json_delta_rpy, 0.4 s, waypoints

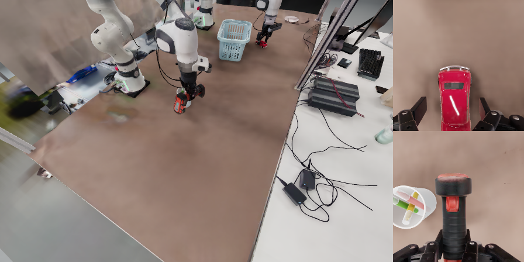R 469 -554 163, 0 4 -100, 95 -31 -1, 32. L 601 423 21, -1 -1 -100, -52 -85 1, 77. Camera 819 -1089 768, -29 48 -83, 87 49 -2

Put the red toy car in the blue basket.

{"right": {"position": {"x": 0.0, "y": 0.1, "z": -0.1}, "rotation": {"roll": -0.6, "pitch": -0.1, "yaw": 0.1}, "grip": 0.00}, "left": {"position": {"x": -1.9, "y": -0.4, "z": -1.2}, "rotation": {"roll": 0.3, "pitch": -0.3, "yaw": 0.0}}}
